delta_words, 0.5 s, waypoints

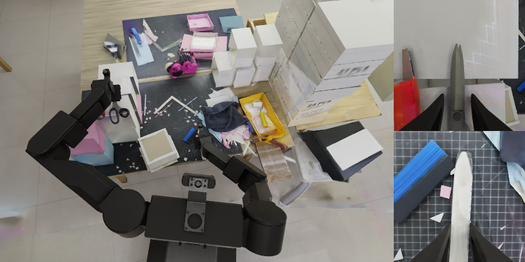R 48 1252 567, -7 92 38, 98 -1 20, 24. L -373 932 647, -5 94 33, 99 0 15, 34. Camera 1266, 1 89 46, 100 -2 0

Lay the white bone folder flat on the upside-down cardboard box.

R right 6 up 31 near 6 tipright 1 close 5 L left 3 up 46 near 7 tipaway 0 open 1
